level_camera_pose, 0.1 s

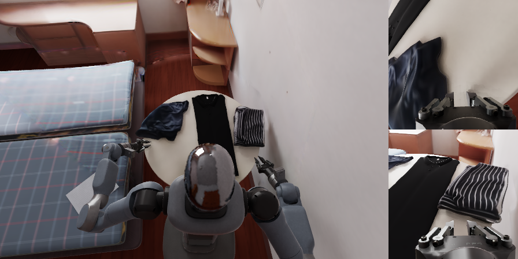R 368 1122 428, -22 55 80, 96 -3 28, 23. L -307 1240 577, 51 70 50, -19 66 -73, 22. Camera 1257, 0 88 48, 100 0 0
R592780357478555580596497528023 L423810394551570550481566427022

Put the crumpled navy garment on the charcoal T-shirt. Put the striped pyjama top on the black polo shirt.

R590777361474550582592488537022
